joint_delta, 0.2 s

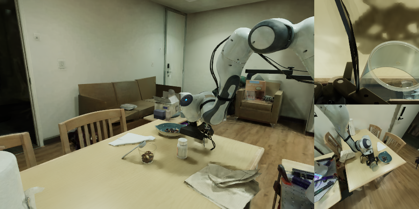R joints 1 35 -16 -117 -58 141 133, 544 -263 23, -6 -66 -74, 100 -9 0, 88. Camera 210 756 469, 53 -81 -24, -83 -55 1

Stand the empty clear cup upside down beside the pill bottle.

R505501496497499506504500
